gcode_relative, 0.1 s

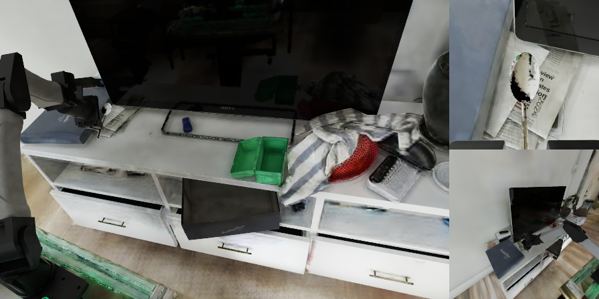R 474 327 57, 61 24 -76, 40 -92 3, 5. Camera -27 -467 700, 60 37 -71, 42 -90 -11

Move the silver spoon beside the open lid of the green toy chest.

G91 G1 X0.1 Y-0.3 Z-0.2 A0.0 B0.0 C0.0 S0.0
